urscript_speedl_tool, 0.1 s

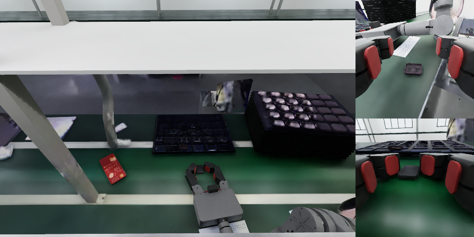R 118 779 492, -16 17 97, 99 2 16, 11. L 58 718 88, 85 24 46, 46 4 -88, 106. Base. Camera 1529, 0 68 74, 100 1 0

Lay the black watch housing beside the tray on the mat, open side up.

speedl(in_tool([0.004, 0.000, -0.019, 0.00, -0.07, 0.01]), a=5) # right
rq_move(249) # right
speedl(in_tool([0.000, 0.000, 0.000, 0.00, 0.00, 0.00]), a=5) # left
rq_move(1) # left
set_base([0.000, 0.000, 0.00])
